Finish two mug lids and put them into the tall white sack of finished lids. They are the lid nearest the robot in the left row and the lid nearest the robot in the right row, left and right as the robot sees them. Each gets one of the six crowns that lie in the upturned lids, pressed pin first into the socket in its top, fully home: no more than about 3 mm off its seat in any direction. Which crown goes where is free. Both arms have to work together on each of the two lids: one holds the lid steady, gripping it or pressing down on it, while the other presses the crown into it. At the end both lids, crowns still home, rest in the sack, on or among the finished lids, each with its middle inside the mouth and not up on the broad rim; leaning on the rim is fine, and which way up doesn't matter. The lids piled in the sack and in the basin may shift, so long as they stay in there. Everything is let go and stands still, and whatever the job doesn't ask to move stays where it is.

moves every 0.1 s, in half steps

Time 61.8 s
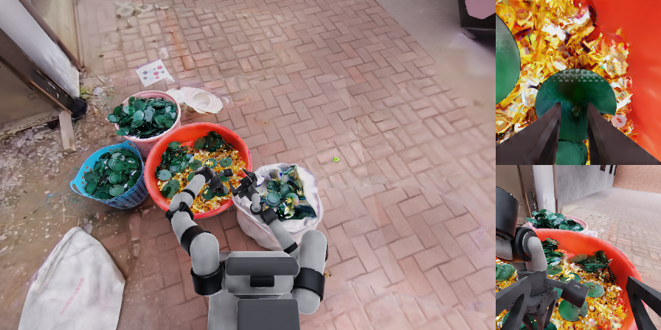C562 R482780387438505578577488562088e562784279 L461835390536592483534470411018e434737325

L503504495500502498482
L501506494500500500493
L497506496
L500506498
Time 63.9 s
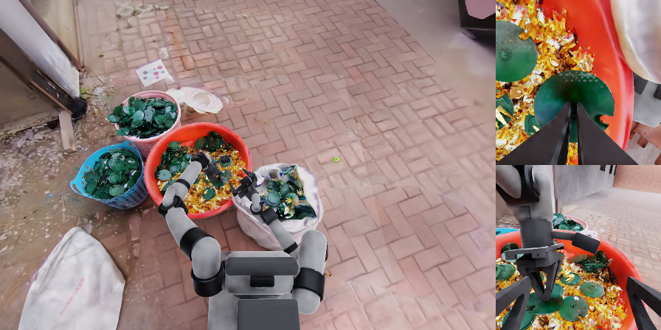C562 R482780387438505578577488562088e562784279 L462808395543588479543460419006e431724327

L551384523483484487500
L549384522483484487500
L544392520484484489500
L544396518486484488500
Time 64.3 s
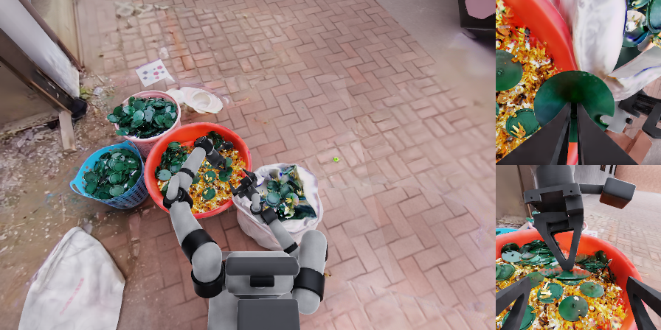C562 R482780387438505578577488562088e562784279 L470790398551582475548449429006e436716331

L541426503490490492500
L538452487495494495500
L527478481
L509492484
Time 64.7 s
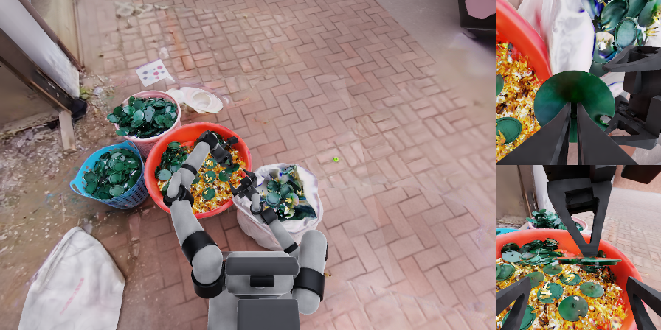C562 R482780387438505578577488562088e562784279 L478779398556579474549444434006e438712331

L502496487
L506498487e497486496
L510498486e499486496
L506494491
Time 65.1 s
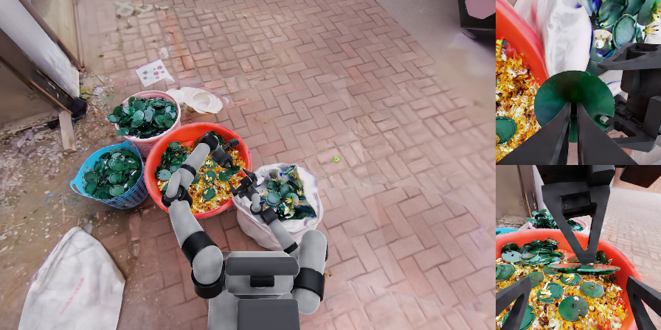C562 R482780387438505578577488562088e562784279 L479779395556579474550443434006e437711330

L503492493
L503494493
L501496496
L501496496
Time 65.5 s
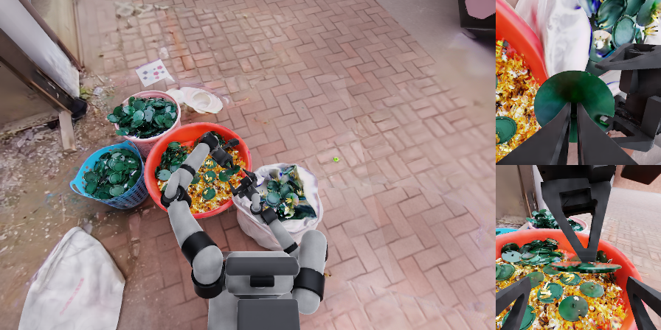C562 R482780387438505578577488562088e562784279 L479779395556579474550444434006e436710330

L501496496
L501496496
L500496498
L502498498
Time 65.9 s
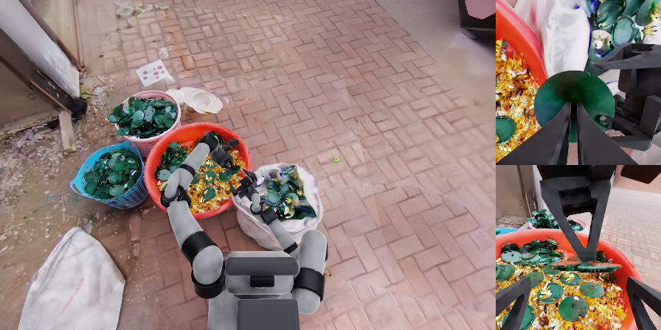C562 R482780387438505578577488562088e562784279 L479778395556579474550443434006e436710330

hold
hold
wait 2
L501500494500500498500
L502500487502498498500
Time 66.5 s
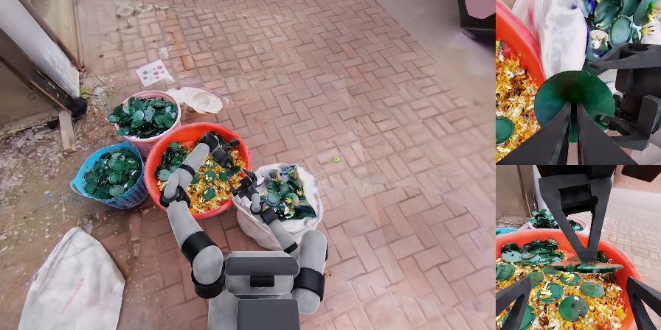C562 R482780387438505578577488562088e562784279 L480778394556579474549443434006e435710329

L502502487
L500506488
L502506489500498498500
L504504489
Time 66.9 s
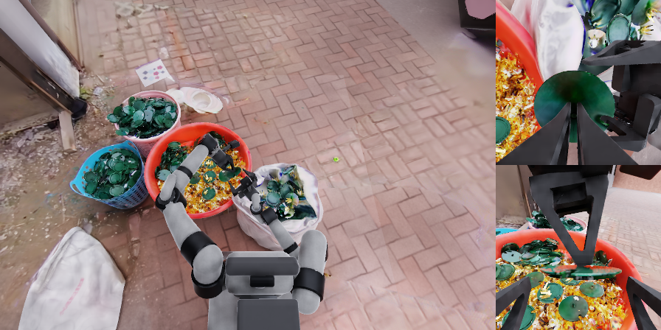C562 R482780387438505578577488562088e562784279 L480778392557579475550444434006e432710328

L502504489500498498500
L503502493
L503502493
Re509496506 L505500495
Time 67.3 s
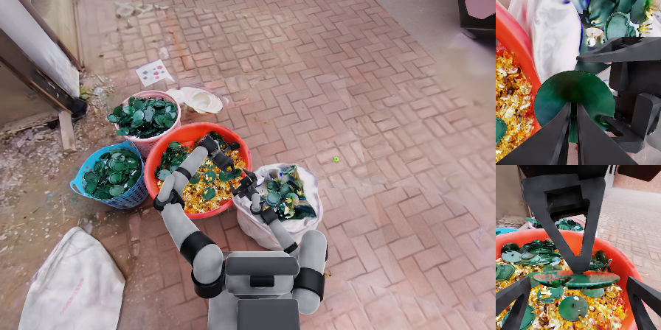C562 R482780387438505578578489562088e562784279 L481778390557579475550443434006e431711327

Re509496506 L505500495
L506500497
R497502496 L507500495
L505500495
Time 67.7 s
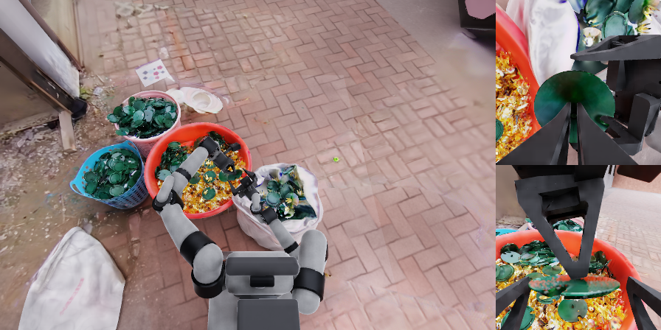C562 R482779388438505578578489562088e563784280 L482778388557579475550443434006e430711326

L505500495
L505500495
L508500497
R500500500500498500478 L504500499
